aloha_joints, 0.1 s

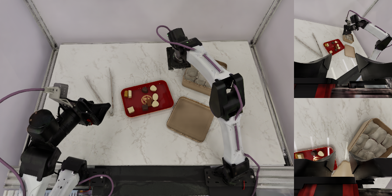R joints 23 129 118 -51 12 14, 488 -112 113, 51 3 -86, 11 -99 3, 47. L joints -12 23 45 -30 18 -28, 183 193 311, 85 -51 -13, -38 -77 50, 87. Camera -169 7 955, 50 3 -86, 0 -100 -3
[-0.216, 0.400, 0.785, -0.524, 0.312, -0.482, 1.00, 0.407, 2.243, 2.059, -0.888, 0.201, 0.253, 0.54]

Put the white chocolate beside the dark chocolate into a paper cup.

[-0.216, 0.400, 0.785, -0.524, 0.312, -0.481, 1.00, 0.441, 2.228, 2.021, -0.832, 0.051, 0.031, 0.53]
